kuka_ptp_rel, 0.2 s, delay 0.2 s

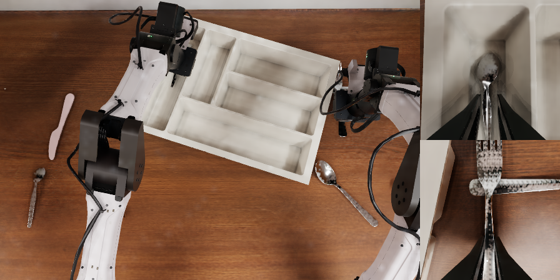R joints -9 123 83 -35 -6 -6, 453 -300 14, 27 6 -96, -3 -100 -7, 12. L joints -15 149 129 -41 3 6, 593 94 24, 43 -17 -89, -34 -94 1, 22. Camera 59 51 903, 34 -3 -94, -2 -100 2

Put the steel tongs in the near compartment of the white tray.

R: PTP_REL {A1 -1.14, A2 -1.10, A3 1.36, A4 -2.99, A5 -0.26, A6 -1.07}
R: GRIP(0.0)
L: PTP_REL {A1 1.06, A2 -6.04, A3 0.21, A4 -8.14, A5 0.33, A6 -2.31}
L: GRIP(28.7)
